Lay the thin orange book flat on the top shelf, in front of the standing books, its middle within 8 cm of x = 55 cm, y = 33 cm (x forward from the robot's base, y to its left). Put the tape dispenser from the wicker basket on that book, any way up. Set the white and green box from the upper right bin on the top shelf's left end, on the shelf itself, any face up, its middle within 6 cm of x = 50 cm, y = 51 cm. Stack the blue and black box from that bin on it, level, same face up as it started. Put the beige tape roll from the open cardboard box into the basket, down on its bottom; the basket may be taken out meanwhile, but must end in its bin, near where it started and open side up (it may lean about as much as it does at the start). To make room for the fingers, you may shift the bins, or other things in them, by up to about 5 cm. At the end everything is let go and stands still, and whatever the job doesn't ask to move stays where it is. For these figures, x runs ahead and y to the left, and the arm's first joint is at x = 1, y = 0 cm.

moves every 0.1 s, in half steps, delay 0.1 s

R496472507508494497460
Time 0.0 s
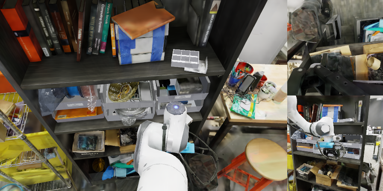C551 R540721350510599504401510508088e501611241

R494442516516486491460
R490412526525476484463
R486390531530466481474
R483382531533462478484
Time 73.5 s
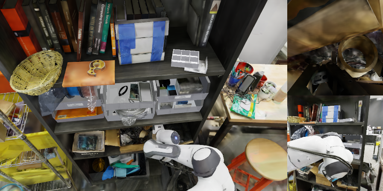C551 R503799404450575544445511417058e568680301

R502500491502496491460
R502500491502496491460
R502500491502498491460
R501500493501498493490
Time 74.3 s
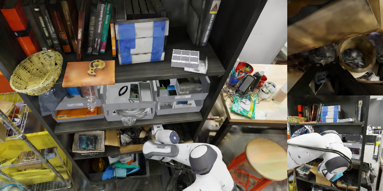C551 R503799403452577543448515416054e567677303

R491504492499508510490
R494502495501510514490
R496498496501512517490
R496494499501516520490
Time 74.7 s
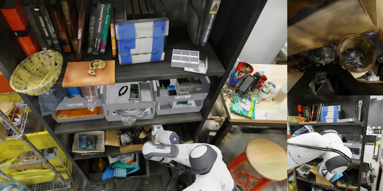C551 R503799402452576544446514417054e567677302

R497492503504518522490
R498488506503518524490
R496484510504520525490
R496482510504520525490
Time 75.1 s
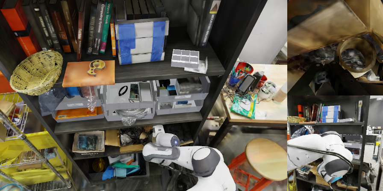C551 R504799401451574547441512420054e569679300

R495478512506520524490
R492476512504520522490
R489472509504520522490
R485462502503522524490
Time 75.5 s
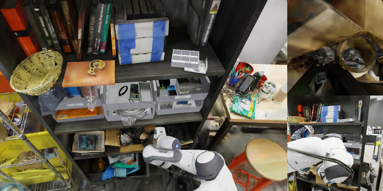C551 R504798400450570551435509424054e571681297

R481450497504524525490
R492430482500526521490
R504414466497528519490
R520408456489524509490
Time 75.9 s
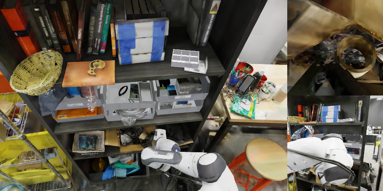C551 R503793398451566557427505432054e572680295

R531404447486520501490
R528414450480516498490
R519424455474514499490
R507444468480510501490
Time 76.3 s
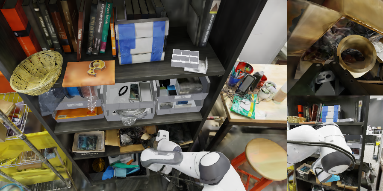C551 R507785392456568558421501439054e571668292

R498462482485506502490
R492478491492502503490
R491486498495502506490
R489490503496500507490
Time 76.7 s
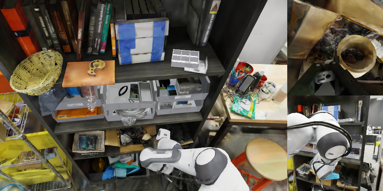C551 R509779387460573555419499442054e566656290

R491490508496500507490
R492488509499500507490
R496490510
R500494508
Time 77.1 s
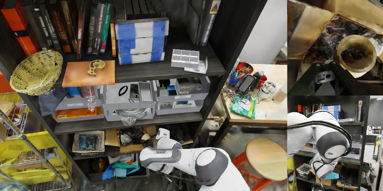C551 R508778387459574554419497442054e566655290

R499500507
R498502506
R496502507
R496502507
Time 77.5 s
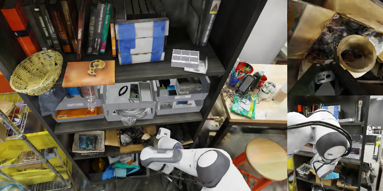C551 R508777387458573554418496442054e567655289

R498502506
R500502503
hold
hold
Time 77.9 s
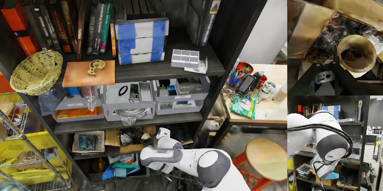C551 R508778388458573554418495443054e567657289

hold
hold
hold
R524478492494504489490
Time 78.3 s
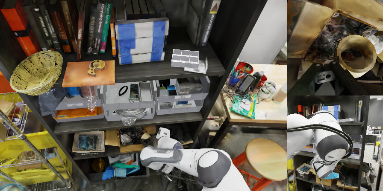C551 R508778388457573554418495442054e567656289

R543454485488508481490
R558434477476518479490
R563422465463526478490
R561420453456532477490
R558426444453536477490
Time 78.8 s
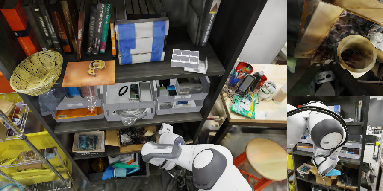C551 R514770389464578551415495448054e560645286

R556432437451538477490
R553438435451538477490
R553442435452538476490
R553444437455538473490
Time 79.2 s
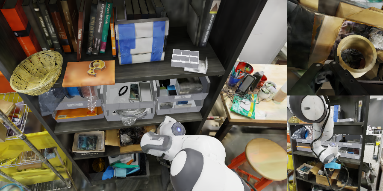C551 R520762385475589538409491461054e545628282

R553440437456538469490
R552434439456538466490
R546428442461534463490
R542424444465532461490
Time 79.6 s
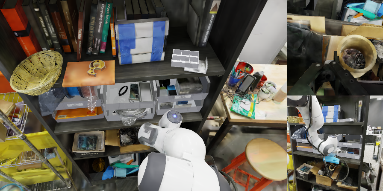C551 R526753377489598518403493478054e522617277

R524408443472528462490
R508394446478524464490
R480368456490514475490
R458346466499506483490
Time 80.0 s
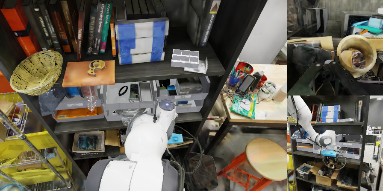C551 R528743368502600502400502491054e494613273

R439334478507498495490
R425332484510494506490
R413338489511492515490
R407346493508490521490
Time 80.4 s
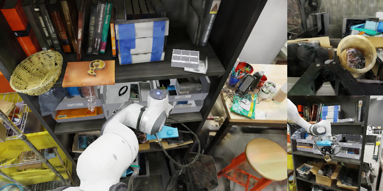C551 R520722365504600500400504492054e473616261

R401354494507490525490
R398360497507490528490
R394364499507490531490e504500450
R392366501507490531490e513498455
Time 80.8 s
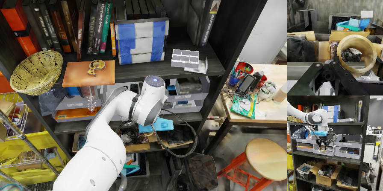C551 R506701363494600501401494488054e467618251

R391366499509492532490
R390364501510494531490
R390362501512498529490
R390360501514500529490
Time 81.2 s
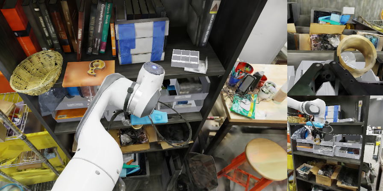C551 R493683362480598503403481483054e469618245

R390358501517502526490
R392356501520502526490
R394354502523502523490e510504458
R394354502524502521490e512504460
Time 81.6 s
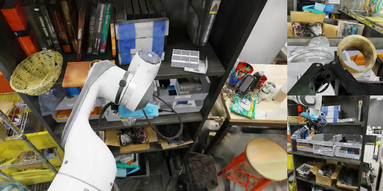C551 R480666361471595509406473480054e469619241

R393352503525502520490
R391352505527502518490
R393352509528504517490
R392352511531504514490
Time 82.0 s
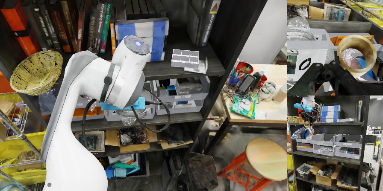C551 R464644362463590522408469476054e469620235

R391352518532504512490
R388352523535504509490e504500493
R383358532534506507490e504496504
R378362538534506504490
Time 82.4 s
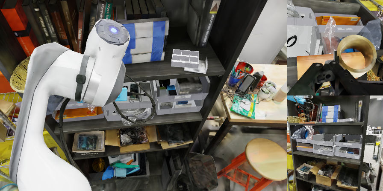C551 R452626363462586534409470473054e468621233

R369374542533506500490
R364384545532506497490
R375414547528508493490
R388438548525508490490
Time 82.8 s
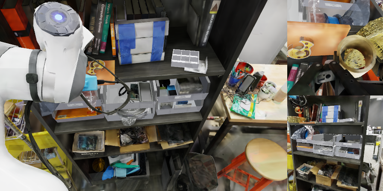C551 R432608367465579550407478470054e466622234

R399456547522510490490
R429466538518508495490
R433482534517508493490e480508522
R435492531517510493490e475512516
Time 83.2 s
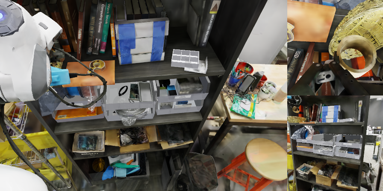C551 R418605372472577558405487471054e461623238

R432500528516510491490
R436500524515508492490
R449502524514508494490
R462500522512508495490
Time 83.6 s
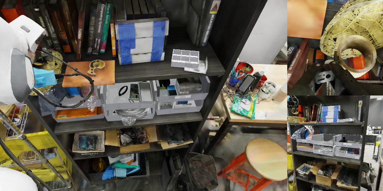C551 R410607374478576561404494473054e459625239

R470498522511508497490
R474496520510508498490
R474494517510506501490
R474492517510506501490
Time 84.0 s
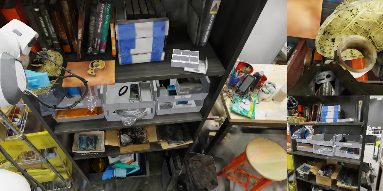C551 R406611376483575564403498475054e455627240

R475492516510506501490
R475494516508506500490
R478492515508506500490
R481486512509504502490
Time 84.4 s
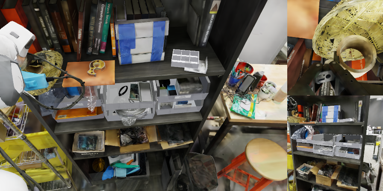C551 R404612377485575565403500476054e454628240

R485482511509504502490
R486480509507504504490
R486480509507504504490
R486482509507502504490
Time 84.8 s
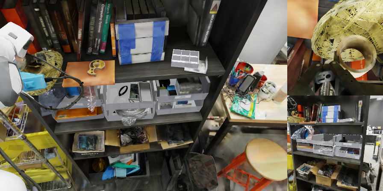C551 R403613378486574565403501477054e453628241

R488486508506502502490
R490492505
R495496503
hold
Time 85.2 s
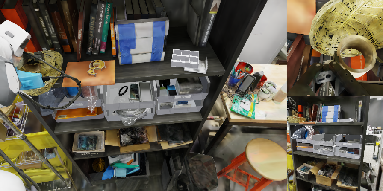C551 R402611379486572567402501478054e452629241

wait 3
R502526510499500501490
R505552521496502502490
R507552519
R503560527
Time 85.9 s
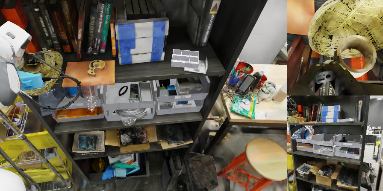C551 R402612380486572567402500479054e452629242

R500558527
R496552523
R497550519
R498544514501498499490
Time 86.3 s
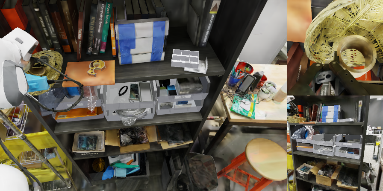C551 R401620384486573566402499480054e450630243

R499534510
R502532507
R503528505
R503530505
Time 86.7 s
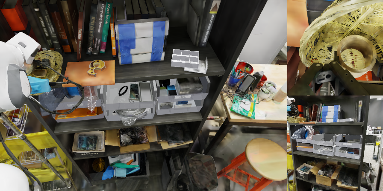C551 R400624386486573567402499480054e449631243

R504526504
R501524501503496497490
R499524501505494497490
R497524500505494497490
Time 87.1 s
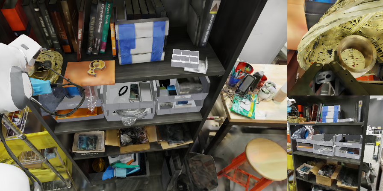C551 R400627387486573567402498481054e449631242

R499522499503494497522
R501518496501494496522
R502514494501494496522
R502512494501494496514
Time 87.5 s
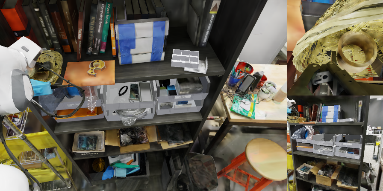C551 R399628388486572568402498481066e448632242

R502512494501494496505
R504512493500494497500
R504512493
R502508491
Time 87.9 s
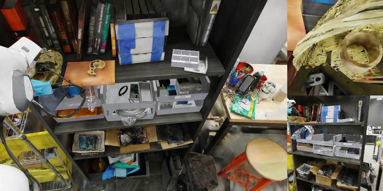C551 R399629388485572568402500479076e448632242

R501504493
R502498494
R503496497
R503496500
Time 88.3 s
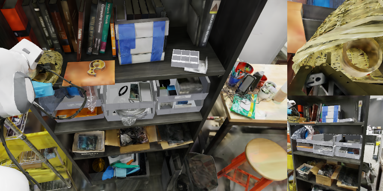C551 R399630387485572568402500478076e448632241

hold
hold
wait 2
R496472486501500499500
R493444475503498500500
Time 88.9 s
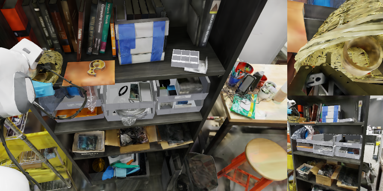C551 R400629387485572568402500478076e448632240

R503428460501500501463
R513424450497504500463
R534450450491516508467
R550476456488528516477
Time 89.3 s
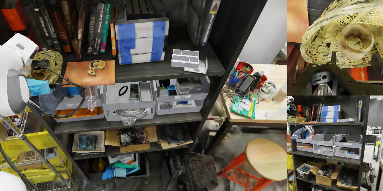C551 R400621383483570569403499477062e449632239

R557494460486538525488
R560504460486544528500
R560512457488546532500
R553514456488544532500
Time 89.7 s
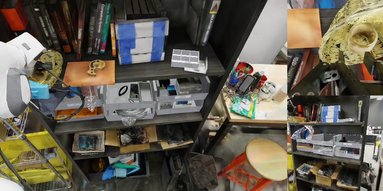C551 R408617377485572568401487492040e450632235

R539516465490536526500
R534518468490532523500
R528518471491530522500
R527516473493528520500
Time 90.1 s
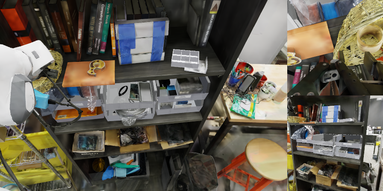C551 R414617373486572568404474508040e450634230

R524514476493524517500e502508477
R519514479492518515500e505504483
R516512479492518515500
R514508481491518516500
